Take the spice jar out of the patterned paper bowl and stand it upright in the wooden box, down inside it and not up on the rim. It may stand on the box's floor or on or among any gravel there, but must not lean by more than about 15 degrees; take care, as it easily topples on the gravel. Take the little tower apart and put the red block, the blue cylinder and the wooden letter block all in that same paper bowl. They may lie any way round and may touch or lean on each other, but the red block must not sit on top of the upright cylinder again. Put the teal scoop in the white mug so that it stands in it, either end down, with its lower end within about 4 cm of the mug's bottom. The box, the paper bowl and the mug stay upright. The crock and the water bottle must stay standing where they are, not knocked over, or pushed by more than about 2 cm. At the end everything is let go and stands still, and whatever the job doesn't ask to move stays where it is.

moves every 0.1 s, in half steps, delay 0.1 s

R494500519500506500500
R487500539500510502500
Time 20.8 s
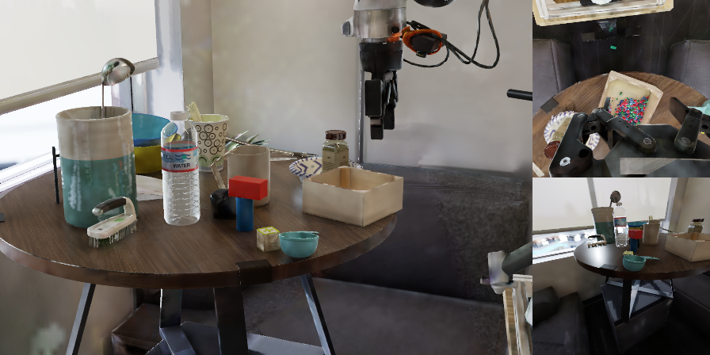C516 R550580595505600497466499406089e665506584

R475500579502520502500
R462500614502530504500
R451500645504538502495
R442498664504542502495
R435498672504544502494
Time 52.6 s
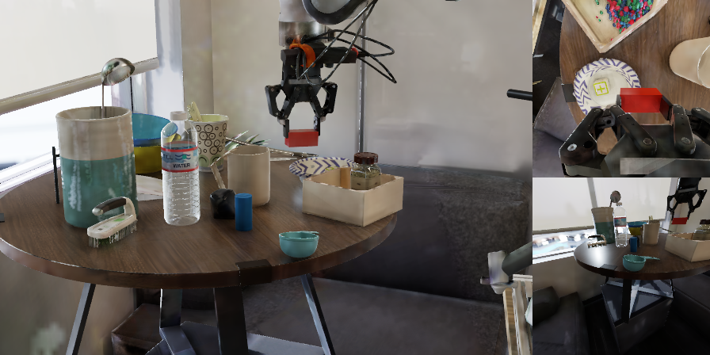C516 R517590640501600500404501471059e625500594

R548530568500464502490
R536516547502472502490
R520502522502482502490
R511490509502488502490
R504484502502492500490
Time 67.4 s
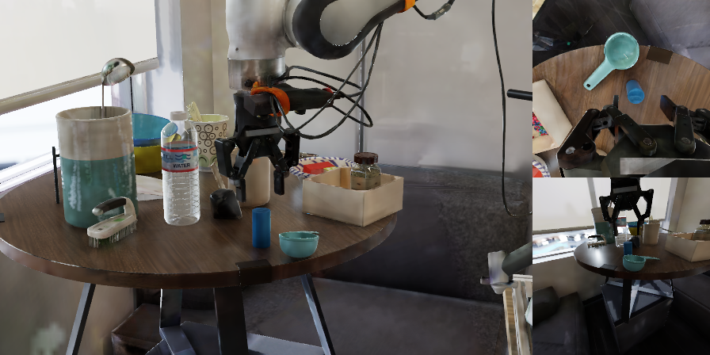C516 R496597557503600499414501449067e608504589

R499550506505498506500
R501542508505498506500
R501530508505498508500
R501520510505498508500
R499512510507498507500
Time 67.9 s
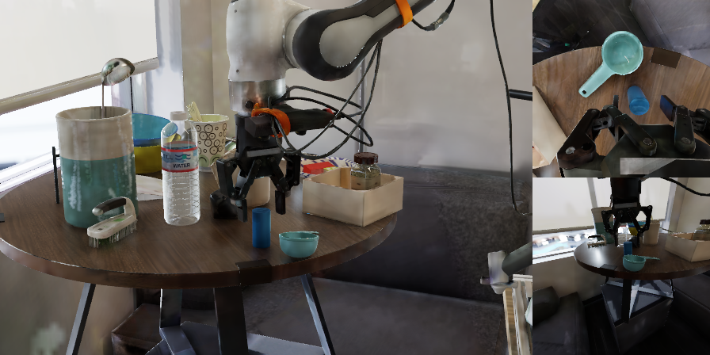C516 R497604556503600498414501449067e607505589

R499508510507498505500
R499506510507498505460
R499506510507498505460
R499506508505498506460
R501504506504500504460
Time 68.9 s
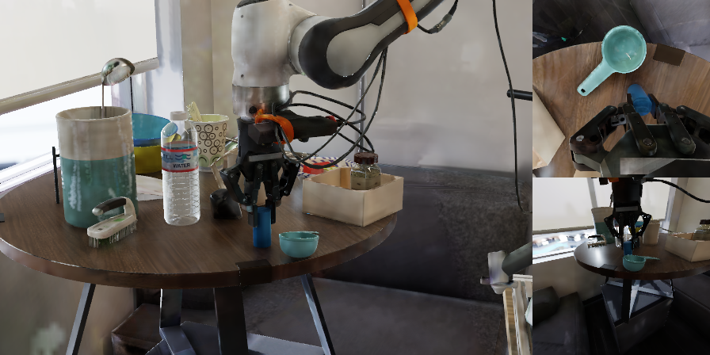C516 R497605557500600500415500448030e607504589

hold
hold
hold
hold
hold
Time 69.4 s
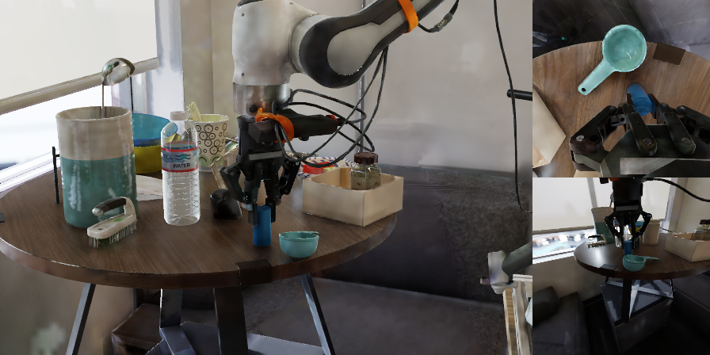C516 R497605558500600500414500448030e608504589

hold
R507486509
R512470521
R525452558
R540438587
R552426616
R562420631
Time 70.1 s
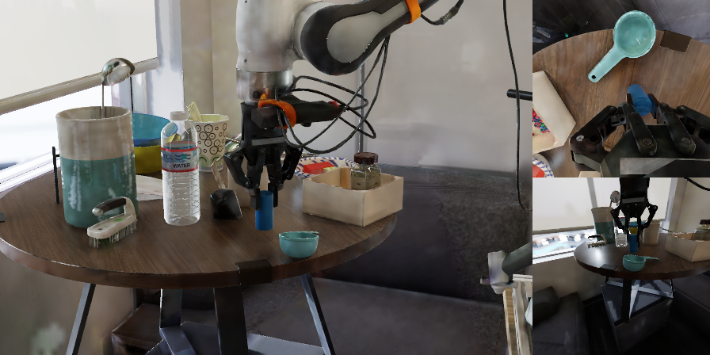C516 R498599566499600502414501449030e613503589

R565420639
R566420637494496499490
R564434637494496499490
R562444637494496499490
R559470641494496499490
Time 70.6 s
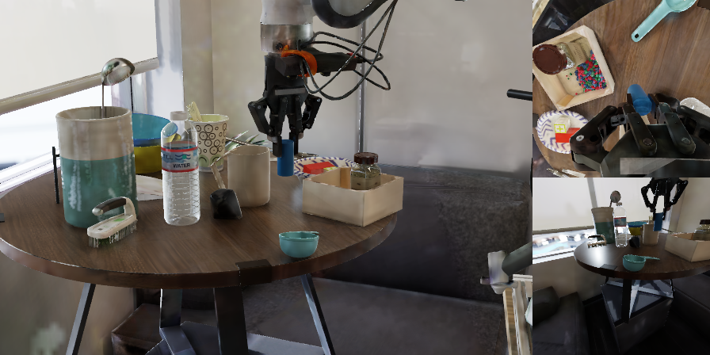C516 R508584594499600503414501450030e627500589

R555492644494496499490
R555518644494496499490
R553536644494496499490
R548544628496496498490
R540548613498494500490
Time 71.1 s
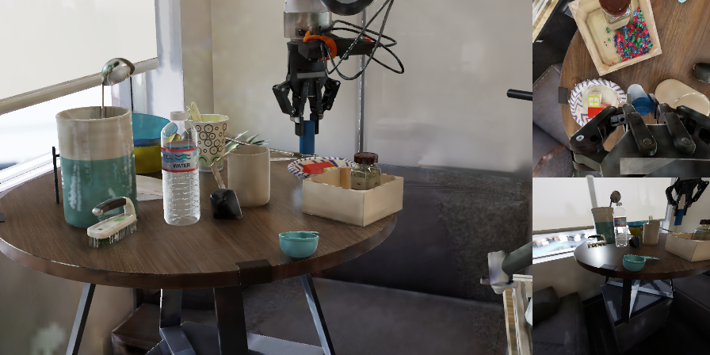C516 R518583623501600501413501450030e633499590

R529540582498494502490
R521534556500494502490
R511522531502494502490
R503512516502494502490
R499504510
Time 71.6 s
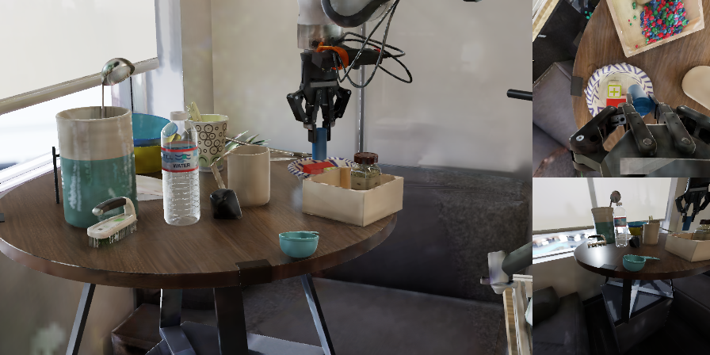C516 R524590636501600499413500450030e633499592

R497502508
R497500508
R497500508
R499502508
R501502506
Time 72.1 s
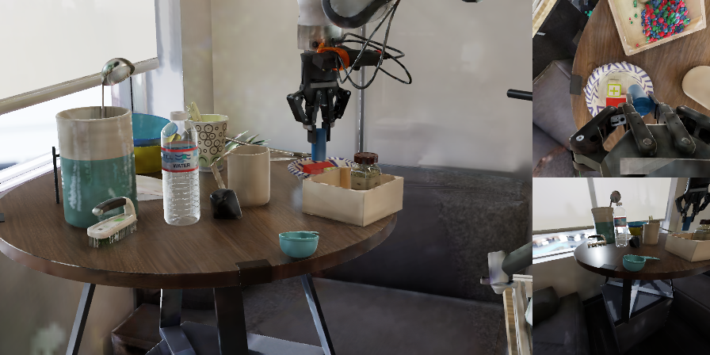C516 R524590637500600500414500449030e633499592

hold
hold
hold
hold
hold
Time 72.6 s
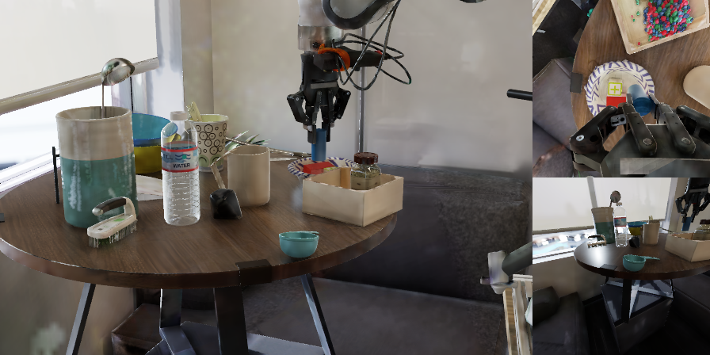C516 R524590637500600500415500448030e633499592

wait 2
R498516500
R496534500
R496550500
R496558500
R496558504
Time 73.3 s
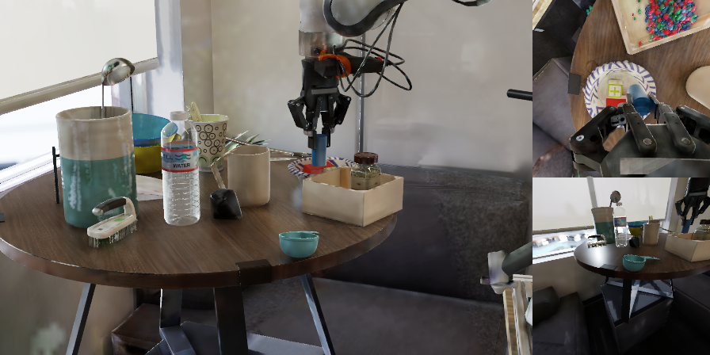C516 R524594637499600501415500448030e633499592

R497554508
R499548510
R501542512
R501530508
R499518506
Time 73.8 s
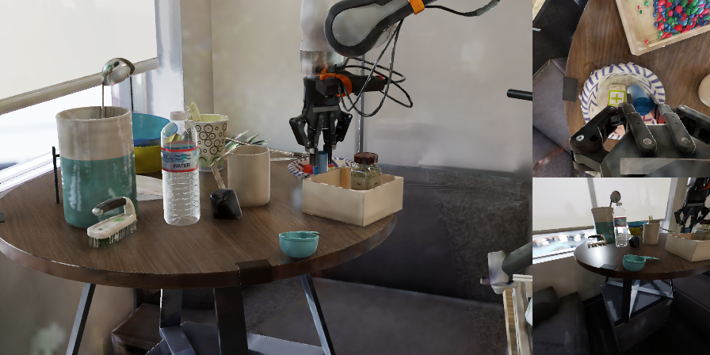C516 R525602638499600501415500448030e631500593

R496510504
R494506505
R494506505
R494506505
R494506505498500498516
R494504505498500498516
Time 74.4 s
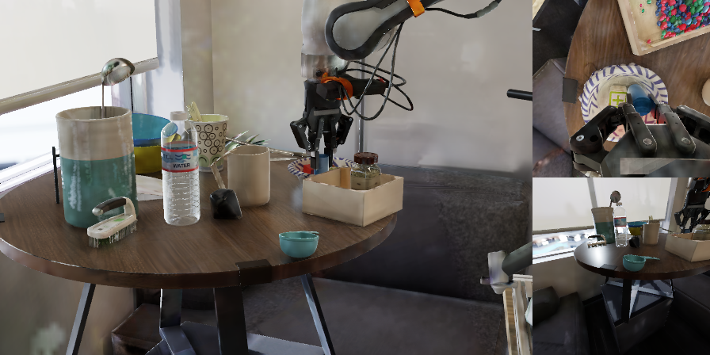C516 R525604639500600501415500448030e631500593

R494502503498500500516
R494500503498500500509
R494498501
R496496498
R498496496
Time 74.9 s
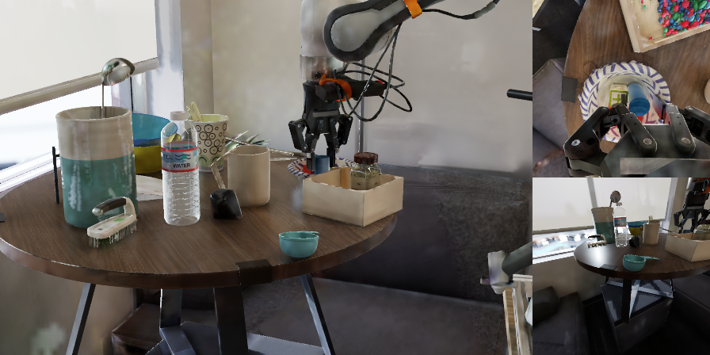C516 R525604639500600501415500448046e630500594

R499496494
R501498494
R501498494
R501500494
R502500496
R504500496
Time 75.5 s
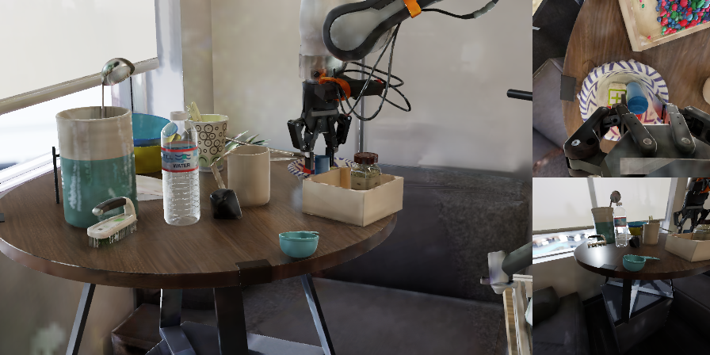C516 R524604639500600501415500448046e630500594

R504500496
R504500496
R505478491
R509456489500502500500
R503416472502512502505
R500384454504522504505
R492384410507534505510
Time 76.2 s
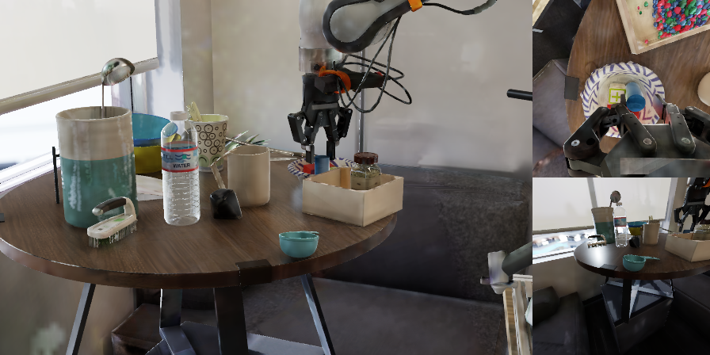C516 R525599638500600500414501449049e631500593

R485396373509542505506
R480434343510544503510
R477466329510546503505
R477494327510546503509
R477508329510546501505
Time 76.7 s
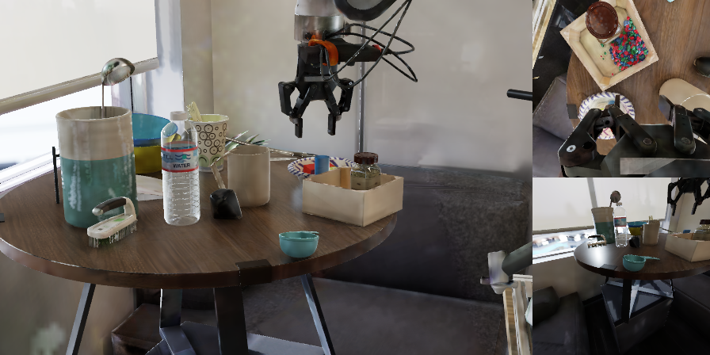C516 R520583613498600505405500469063e638500586

R479518333510546501509
R477522333510544501505
R473526334508544501509
R469528334508544499505
R465532336510544499509
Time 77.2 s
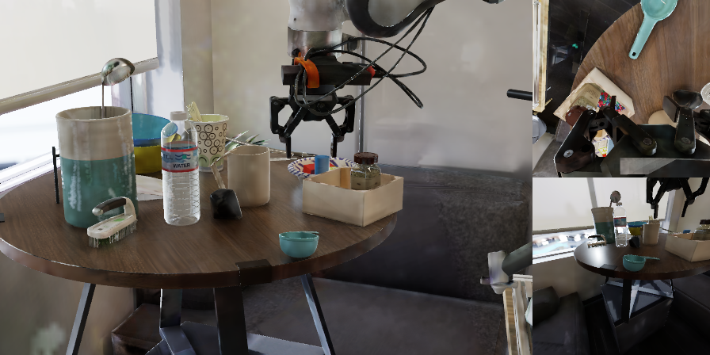C516 R517586579499599510400500494076e636500582

R462536339510544497506
R461540355512540497509
R462544371510536497505
R468540409508528497505
R474536436506522499500
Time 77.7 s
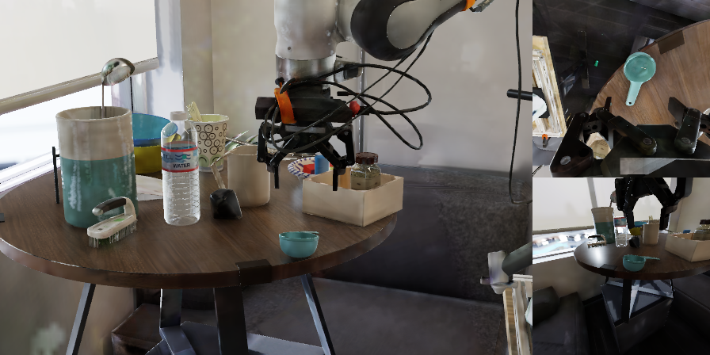C516 R514592550503599515401500516087e623501583

R479524468504516500500
R483512485504510502500
R488502495504506502500
R490498499506504501500
R492496499506504503500
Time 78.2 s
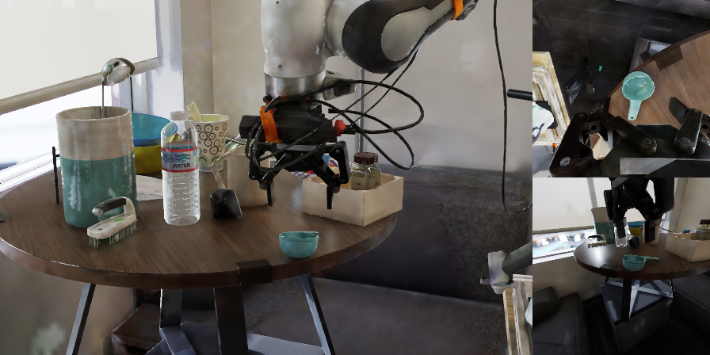C516 R512596544505599515403502523088e614502585

R492498499506504503500
R494500499
hold
hold
hold
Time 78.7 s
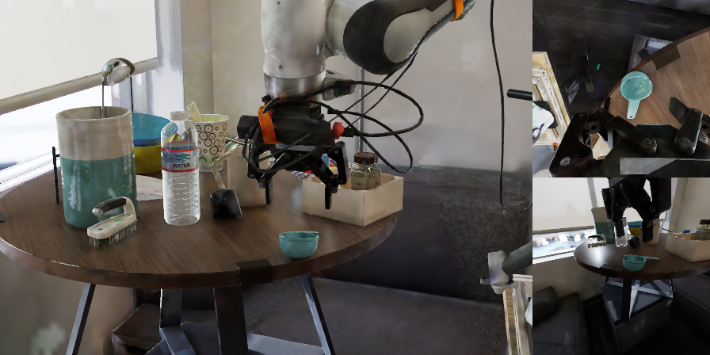C516 R511596544504598517403500524088e614503585

hold
hold
hold
hold
hold
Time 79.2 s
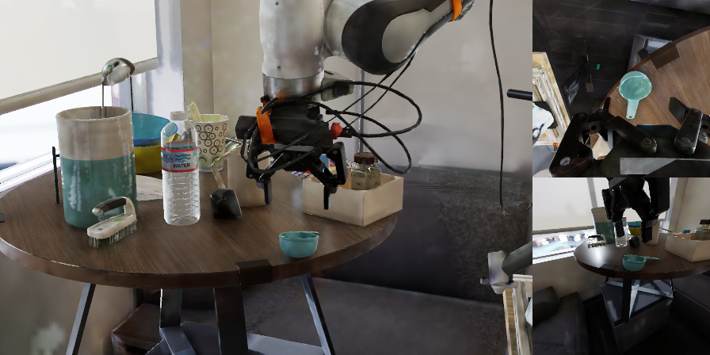C516 R511596544504598517403500525088e613503585

R498516500
R494532501500502500500
R494552503
R496566502498504500500
R498566502
R500560504
